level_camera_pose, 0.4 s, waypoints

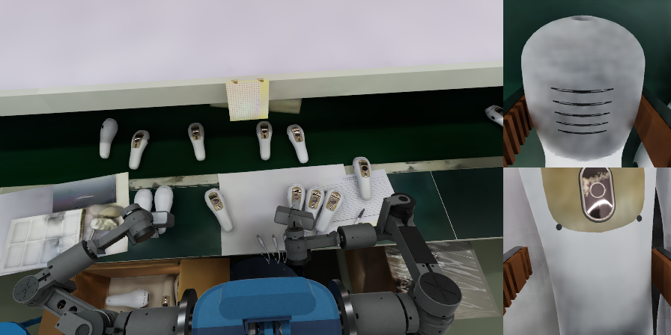R 146 1086 358, 12 85 51, 97 0 -24, 63. L -378 1076 305, -2 99 15, -100 -1 -6, 47. Camera 1124, -2 89 46, 100 2 0
R536771339512585551597500476063 L406769326498599515400499494047

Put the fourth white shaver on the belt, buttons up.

R537772340512585551597500477062 L405770326498599515400499493001
